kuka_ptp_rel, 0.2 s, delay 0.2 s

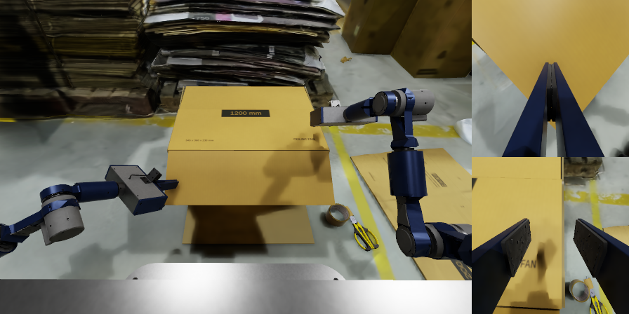R joints -57 84 88 -94 7 84 0, 715 -299 423, 68 3 -74, 4 -100 0, 47. L joints -97 -53 143 -126 -11 52 -22, 516 197 337, 54 -52 -67, -70 -72 0, 0. Torso joints 11. Base. Camera 117 1 924, 66 0 -75, 0 -100 0

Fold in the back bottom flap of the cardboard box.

R: PTP_REL {A1 0.20, A2 1.13, A3 -0.41, A4 1.01, A5 -0.61, A6 -0.86, A7 0.52}
R: GRIP(47.3)
L: PTP_REL {A1 -4.50, A2 -3.40, A3 0.41, A4 12.69, A5 -5.28, A6 -6.99, A7 5.02}
SET_base({forward 0.0, left 0.0, turn_left 0.10})
